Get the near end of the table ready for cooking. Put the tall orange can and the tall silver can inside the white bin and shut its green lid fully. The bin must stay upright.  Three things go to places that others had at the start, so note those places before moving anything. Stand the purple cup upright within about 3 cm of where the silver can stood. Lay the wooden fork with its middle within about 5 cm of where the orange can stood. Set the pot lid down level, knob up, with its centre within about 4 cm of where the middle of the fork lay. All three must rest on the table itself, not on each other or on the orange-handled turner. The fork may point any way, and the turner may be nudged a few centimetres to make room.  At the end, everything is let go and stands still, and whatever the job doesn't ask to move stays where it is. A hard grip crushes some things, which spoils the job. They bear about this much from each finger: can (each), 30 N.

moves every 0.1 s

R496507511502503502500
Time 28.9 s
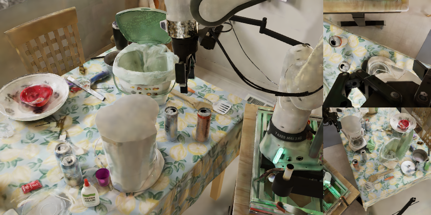C542 R522662456511598484470488405088e631571451

R492514521504505505500
R488521532507508507500
R487526539508510508500
R488528541509511508500
R489529541509511508500
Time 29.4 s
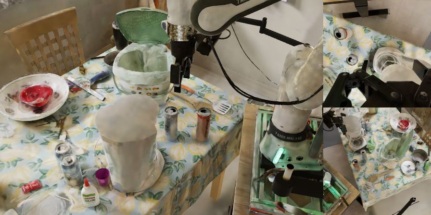C542 R518670466502599490462491408088e630571450

R490530540509512508500
R490531539509512509500
R491533537509512509500
R493534536509511509500
R494536534509511508500
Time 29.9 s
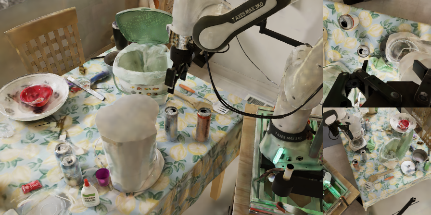C542 R514682480490600500451495413088e626571450

R495536533509510508500
R496538531509510507500
R497539530508509507500
R498541528508509507500
R499541526507509507500
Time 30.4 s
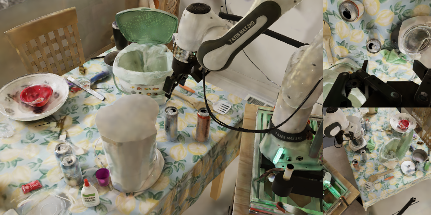C542 R513695491482598512441499419088e618569450

R500530518505507505500
R500527514504506504500
R499523513504505504500
R499522513504505504500
R500519510503504504500
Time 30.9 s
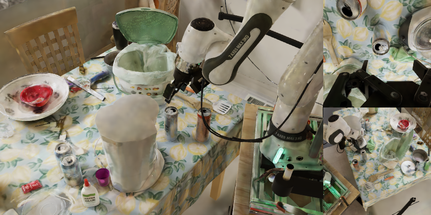C542 R514705496478596518436500423088e608568453

R500517508503504503500
R500514507502503503500
R500512506502503503500
R500511505501502503500
R500510505501502503500
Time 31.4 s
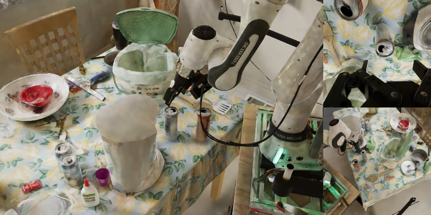C542 R514710498477595522434501425088e601569454

R500510504501502503500
R500510504501503503500
R500507503500502502500
R499504502
R497501501
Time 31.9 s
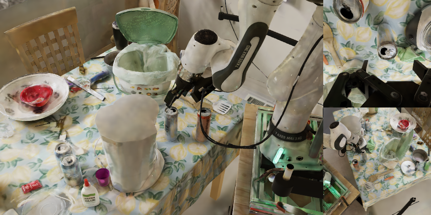C542 R515713499476594523433501426088e597569456

R496499501
R496498501
R496498501
R497499501
R498499501
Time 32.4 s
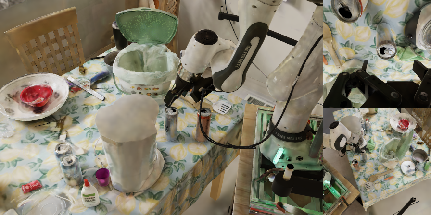C542 R515713499475594523433500426088e597569456

R498500501
hold
hold
hold
hold
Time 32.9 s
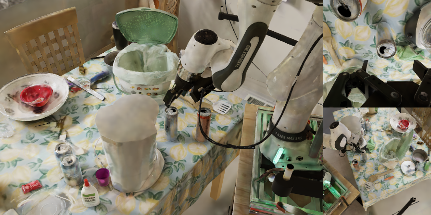C542 R514713499475594523432500426088e596569456

hold
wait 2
R499511502
R497522504
R496533506e487514587
R493541507e495523617
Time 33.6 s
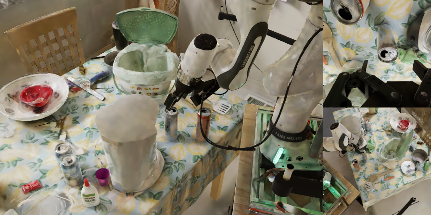C542 R515717498477594524434503425088e593571461

R489543509498502503500e502529629
R483543514499502504500e506536631
R478538516499503505500e508539620
R477535515499503506500e506540603
R480527508498503504500
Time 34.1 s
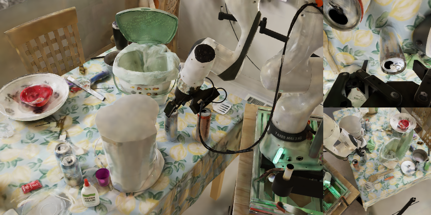C542 R514729502475594524433501425088e593577489

R487518501498502502500
R494511500
R500506501
R503504503502501498468
R504503504503501498468
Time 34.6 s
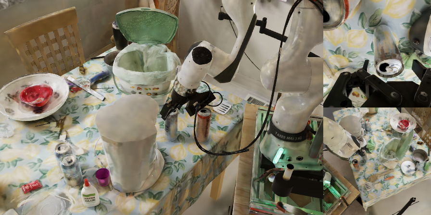C542 R511732501473594521432497426080e594582499

R504503502502500498471
R503502500502500498481
R503502499501500498491
R503501499
R503501499
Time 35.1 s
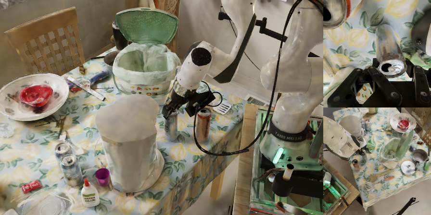C542 R511732502474594523432499426056e593582499

R503501499
R503501499
R503501500
R504501500
R504501500
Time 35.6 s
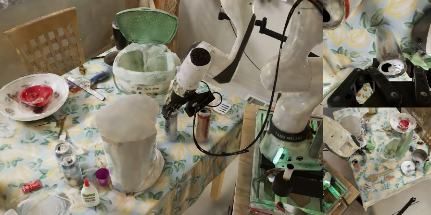C542 R511732502475594523432500427056e593582498

R500488506500500500500
R497474512500501500500
R492457520500505500500
R491457519501504501500
R489446524503506502500
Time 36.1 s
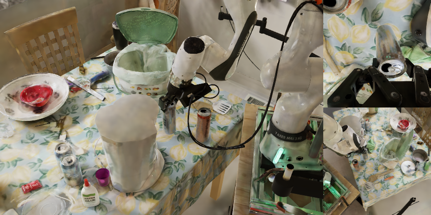C542 R508724506478595522427499431056e593577489

R489439525504510502500
R487430530504513502500e496476372
R484419537505517502500e504481377
R483425533506514504500e507486395
R482431528507511506500e511490414
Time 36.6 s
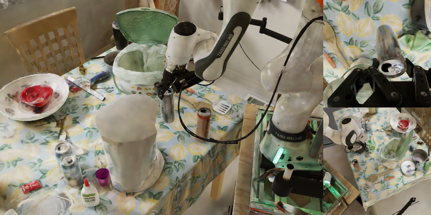C542 R506713512484596523419500441056e591571467

R481423528506513505500e518493426
R481419529506514504500
R480418532505515502500
R479423535503515500500
R479429538501514500500
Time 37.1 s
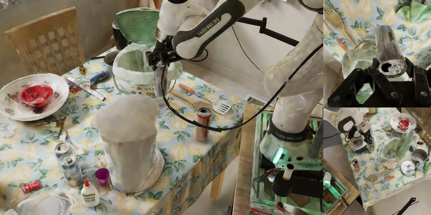C542 R500685523486594531409500458056e596570448

R478438542500513500500
R477445545500511500500
R480457544500509500500
R481468541499507500500
R485483530499504500500
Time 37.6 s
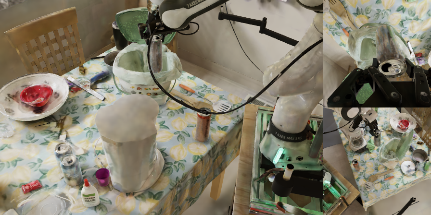C542 R495667534489594533405500467056e596570449

R488493521499503500500
R491498514
R493499511
R494497510
R495497510
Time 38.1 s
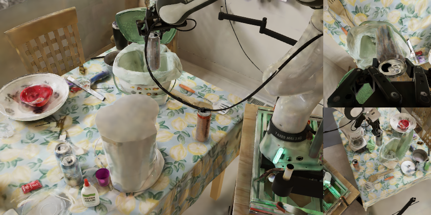C542 R493666538489594532405499469056e595570453

R495497508
R496499506
R498500503
hold
hold
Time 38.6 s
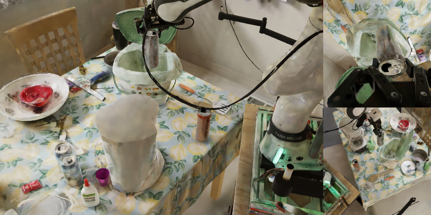C542 R492665540489594532405499470056e594570456

hold
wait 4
R499501513
R496502527501502500500
R491505539500503500500
R486509545498503501500
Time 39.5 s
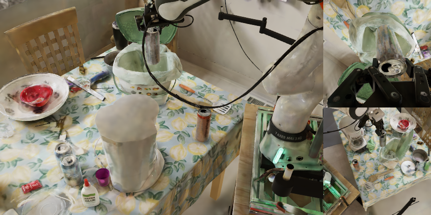C542 R493665547491593536404502472056e593570460

R480516545497503501500
R476521544496503501500
R472528538496508502500
R470534533496513502500
R468540525496517502500
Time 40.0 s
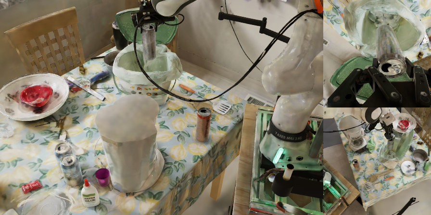C542 R488672563495593536402502483056e589575481

R466545518497518502500
R466549511497518501500
R468550508497518501500
R472551507498516501500
R475552507498514500500
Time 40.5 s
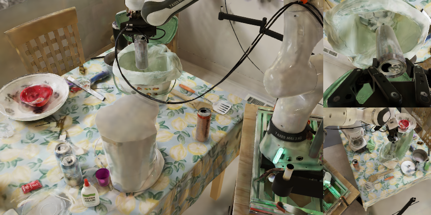C542 R480687568502594535400500506056e581585497

R480553506499509500500
R482554505499504500500
R486554504
R488554503e477525513
R488540501e481518507
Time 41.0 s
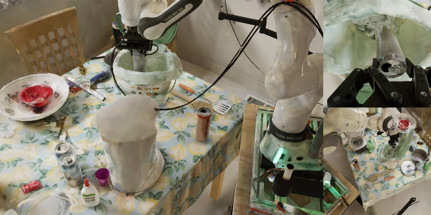C542 R478704570506594534401502513056e574594504

R488536500
R488532499
R489530499
R490526498
R490524498
